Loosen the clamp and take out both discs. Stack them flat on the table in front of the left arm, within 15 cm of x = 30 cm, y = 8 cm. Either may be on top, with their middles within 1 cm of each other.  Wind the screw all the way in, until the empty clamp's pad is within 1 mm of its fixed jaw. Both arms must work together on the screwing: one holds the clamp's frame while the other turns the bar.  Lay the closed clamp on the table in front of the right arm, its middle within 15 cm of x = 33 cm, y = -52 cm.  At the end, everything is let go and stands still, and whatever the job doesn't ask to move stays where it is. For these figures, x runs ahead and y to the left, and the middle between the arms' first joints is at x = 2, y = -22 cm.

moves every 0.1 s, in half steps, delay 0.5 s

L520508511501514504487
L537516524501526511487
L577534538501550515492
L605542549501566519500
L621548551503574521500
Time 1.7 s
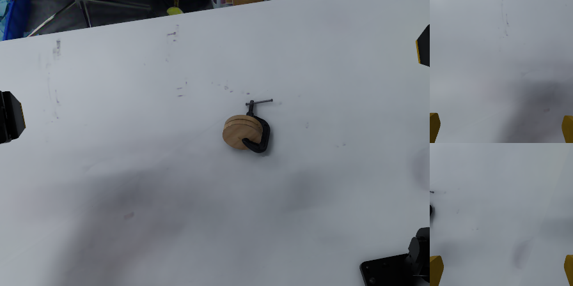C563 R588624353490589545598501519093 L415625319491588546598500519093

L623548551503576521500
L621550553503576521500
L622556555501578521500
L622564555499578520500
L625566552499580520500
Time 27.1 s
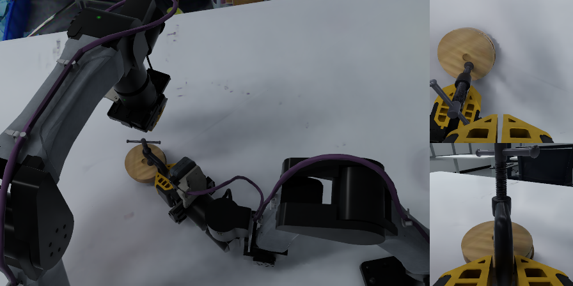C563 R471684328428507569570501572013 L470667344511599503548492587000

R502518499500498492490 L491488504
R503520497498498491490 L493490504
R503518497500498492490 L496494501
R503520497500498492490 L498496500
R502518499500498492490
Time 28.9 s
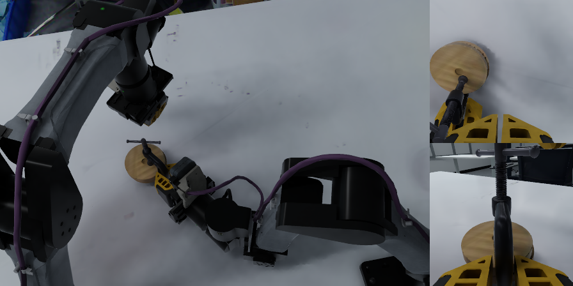C563 R471684328428507569570501572013 L469670346510599498556496583000

R502520499498498491490 L453492433493492502500
R503520497498498491490 L465478423498494501500
R503518497498498491490 L475474418500498502500
R503518497498498491490 L494480414498506501500
R502520499498498493490 L509488414495510503500
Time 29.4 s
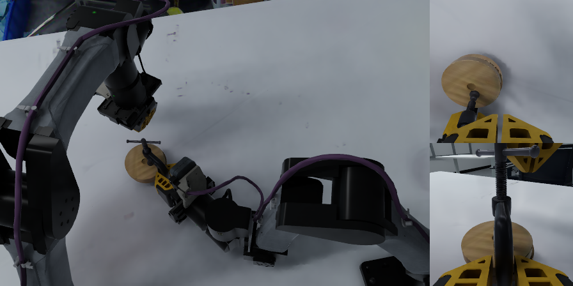C563 R471684328428507569570501572013 L462675343509599491551504586000

R502518499498498493490 L531492423497518503500
R502518499498498493490 L550494432498524501500
R503518497498498493490 L563496454500528502500
R503518497498498493490 L579500474498530500500
R501518496498498493490 L579502505500524498500
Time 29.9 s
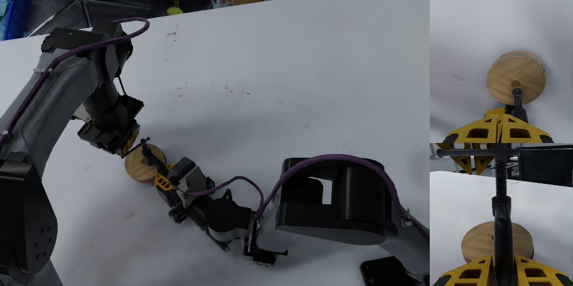C563 R471684327428507569569500572013 L457673330508599488549506587000

R501518496498496493490 L571502536503518497500
R501518496498496493490 L552506564507506496500
R501518496498496491490 L540510580510500494500
R500518494500494492490 L518512587512494495500
R500520494500494490490 L497510588512488495500
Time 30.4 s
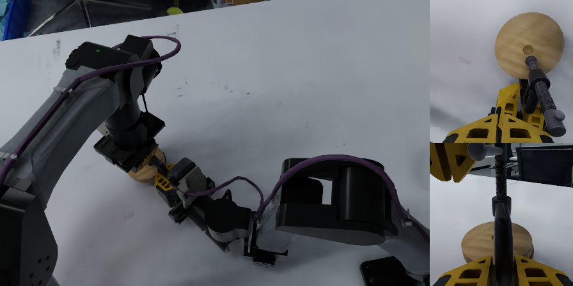C563 R471684328429507570570500572013 L468671323504599488563507577000

R500518494500494490490 L470508573511482497500
R500518494500494490490 L447506563511478497500
R500518494500494490490 L428510540506476501500
R500520494500494492490 L419510521503476505500
R500518494500494492490 L423512487499480506500
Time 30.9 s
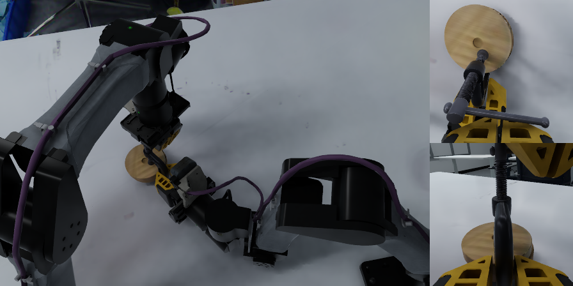C563 R472684328429507570570502571013 L475671336506599490564504577000

R500518494498494491490 L430512458494484507500
R500518494498496491490 L446504429494490507500
R501520494498496493490 L457492417496494507500
R501518494495496495490 L479490408496502507500
R503518497495496495490 L502490410496510507500
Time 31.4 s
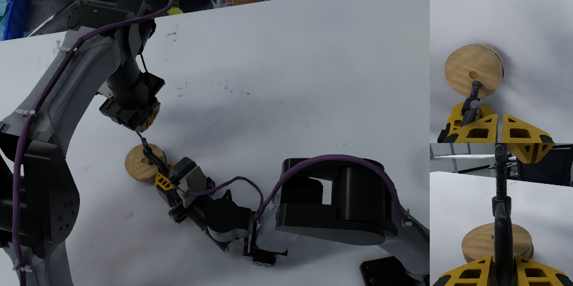C563 R471684328429507570570500571013 L463672343511599493551501586000

R503518497495496495490 L507490438499510506500
R503520497495496495490 L506494460501508504500
R503518495495496495490 L496496491504510501500
R503518497495496495490 L492496508509516496500
R503518497495496495490 L486494532513522489500
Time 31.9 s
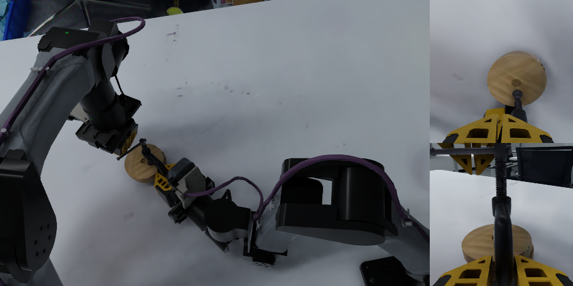C563 R471684327429507570570498572013 L456673330510599488547506588000

R503518495495496495490 L482494549516524483500
R503520497495496495490 L488502563511522472500
R503518497495496495490 L500516566500524465500
R503518497495496495490 L518536554490522458540
R503518497495496495490 L528548536480522456540
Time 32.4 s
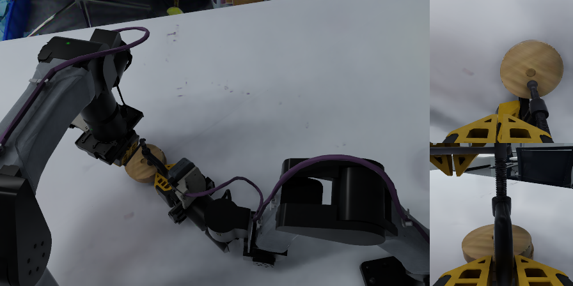C563 R471684327429507570570498572013 L456672328511599488555504583000

R503520497495496495490 L536556505477520459540
R503518497495496495490 L542558488476518463540
R503518495495496495490 L535548476478512472540
R503518497495496495490 L527540474480508481529
R503518497495496495490 L518524476485504486512
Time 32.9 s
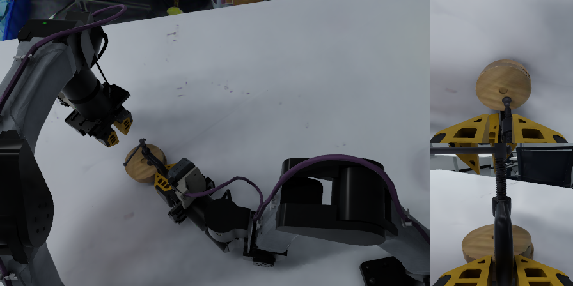C563 R471684327429507570570498572013 L454676340527595485562495578039

R503518497495496495490 L514512479488502491505
R503520497495496495490 L509506480491502494500
R503518497495496495490 L507506479491500496500
R503518497495496495490 L507506479491500496500
R503518497495496495490 L507506479491500496500
